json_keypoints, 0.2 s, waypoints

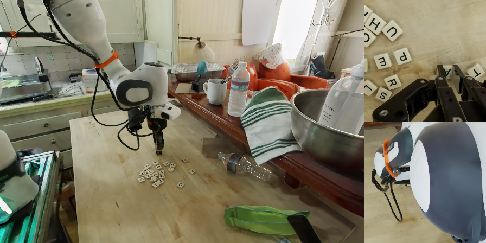R 486 6 15, 0 0 -100, 15 99 0, 17. Camera 307 -601 478, 38 80 -46, 91 -42 1
{"arm": {"points": [485.8, 6.1, 134.7, 483.0, -12.0, 14.7, 488.4, 24.5, 14.7]}}

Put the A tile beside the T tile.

{"arm": {"points": [486.3, 5.2, 139.2, 484.7, -5.1, 19.3, 487.6, 14.7, 19.2]}}
